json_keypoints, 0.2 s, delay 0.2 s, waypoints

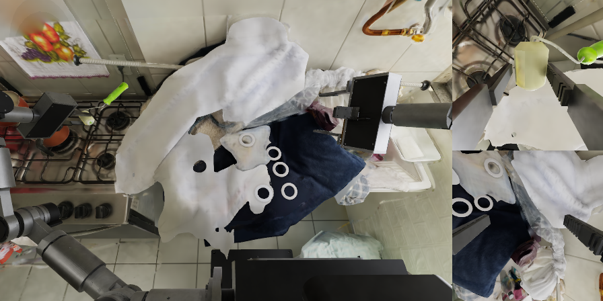R 450 -102 418, 58 38 -72, 80 -9 60, 92. L 558 680 247, 53 -20 -82, 48 -73 49, 39. Camera 83 159 893, 47 0 -88, 0 -100 0
{"right": {"points": [380.4, -147.5, 505.1, 405.3, -97.4, 385.1, 494.7, -107.3, 451.7]}, "left": {"points": [494.0, 703.9, 345.5, 572.3, 658.1, 261.5, 544.0, 701.6, 232.4]}}

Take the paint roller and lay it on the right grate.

{"right": {"points": [380.8, -148.0, 505.2, 405.6, -97.8, 385.2, 494.9, -106.9, 452.0]}, "left": {"points": [549.1, 718.9, 219.4, 622.6, 719.4, 121.5, 587.6, 749.8, 107.4]}}
